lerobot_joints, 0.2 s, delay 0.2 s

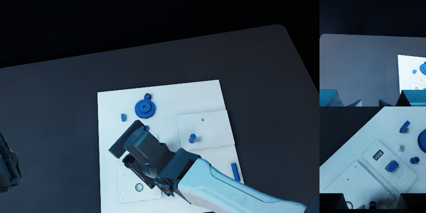R joints 37 102 63 -22 0 0, 305 -18 37, 38 29 -88, 61 -79 0, 26. L joints -2 72 74 -41 -2 -1, 341 247 252, 78 1 -63, 1 -100 -1, 31. Camera 152 -4 769, 41 -10 -91, -23 -97 0
{"right_j1.pos": 37.3, "right_j2.pos": 102.2, "right_j3.pos": 63.0, "right_j4.pos": -21.9, "right_j5.pos": 0.1, "right_j6.pos": -0.3, "right_grip.pos": 36, "left_j1.pos": -1.8, "left_j2.pos": 71.6, "left_j3.pos": 73.5, "left_j4.pos": -41.2, "left_j5.pos": -1.8, "left_j6.pos": -0.6, "left_grip.pos": 42}

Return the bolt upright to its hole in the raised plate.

{"right_j1.pos": 37.3, "right_j2.pos": 102.2, "right_j3.pos": 63.0, "right_j4.pos": -21.8, "right_j5.pos": 0.2, "right_j6.pos": -0.2, "right_grip.pos": 0, "left_j1.pos": -1.8, "left_j2.pos": 71.6, "left_j3.pos": 73.5, "left_j4.pos": -41.2, "left_j5.pos": -1.8, "left_j6.pos": -0.6, "left_grip.pos": 42}
